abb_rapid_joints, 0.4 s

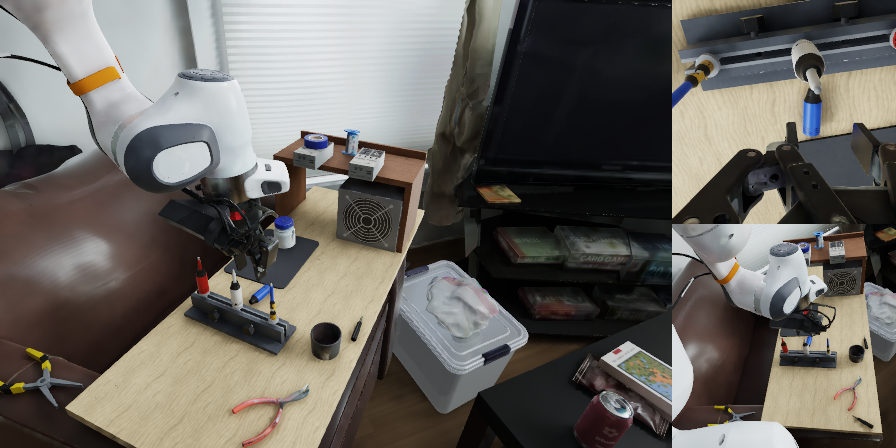R joints 12 24 -15 -139 28 167 -16, 509 -67 308, 13 -2 -99, 21 98 0, 45. Camera 45 -392 744, 81 29 -52, 36 -93 4
MoveAbsJ [12.2,23.6,-14.8,-139.0,27.7,167.5,-16.1], vmax, fine, tool0;
g_MoveTo 45.4;

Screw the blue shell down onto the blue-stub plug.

MoveAbsJ [9.6,26.1,-11.9,-137.7,29.1,170.4,-18.9], vmax, fine, tool0;
